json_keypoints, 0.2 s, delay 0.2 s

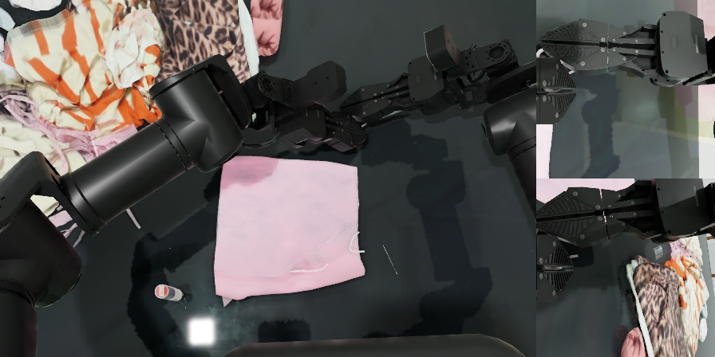R 498 -129 37, 1 81 -59, 99 -8 -11, 4. L 446 -134 41, 4 -72 -69, -100 -3 -3, 4. Camera 146 34 815, 28 -1 -96, -5 -100 0
{"right": {"points": [497.6, -226.3, 107.0, 486.6, -128.1, 37.9, 510.0, -130.1, 35.4]}, "left": {"points": [441.2, -47.8, 124.6, 434.3, -134.6, 41.2, 457.8, -133.9, 41.8]}}

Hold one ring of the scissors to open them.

{"right": {"points": [495.8, -226.3, 104.3, 496.1, -127.6, 35.4, 515.7, -131.1, 33.3]}, "left": {"points": [427.6, -54.4, 122.0, 431.0, -141.1, 38.5, 450.8, -138.6, 39.1]}}
